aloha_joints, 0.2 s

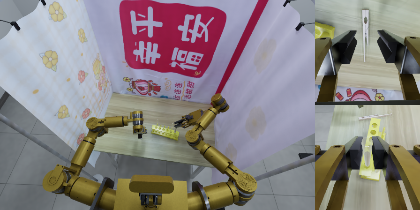R joints -18 114 153 -87 150 -128 72, 469 -160 233, 4 67 -74, 100 -6 -1, 14. L joints -4 89 0 -70 106 -93 -91, 452 116 104, 33 5 -94, -14 99 0, 33. Camera -109 -7 1358, 55 0 -83, 3 -100 2
[-0.064, 1.546, 0.008, -1.222, 1.853, -1.625, -1.590, 0.37, -0.321, 1.982, 2.674, -1.521, 2.612, -2.231, 1.259, 0.16]

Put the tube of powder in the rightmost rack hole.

[-0.064, 1.546, 0.008, -1.222, 1.853, -1.625, -1.590, 0.39, -0.346, 1.983, 2.657, -1.540, 2.638, -2.236, 1.262, 0.00]
